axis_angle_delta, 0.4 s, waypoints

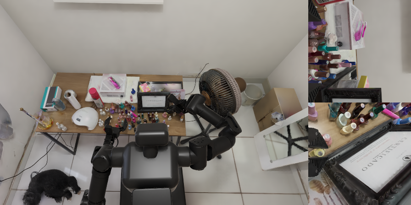R 443 -144 77, 25 43 -87, 85 -53 -1, 16. L 375 244 125, 95 -12 -29, -14 -99 -3, 108. Camera -197 -9 1361, 49 -1 -87, -3 -100 0

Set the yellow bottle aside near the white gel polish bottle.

right position: 0.3 0.1 2.2; rotation: 0.37 -0.92 0.08 0.7; gripper: 0.0
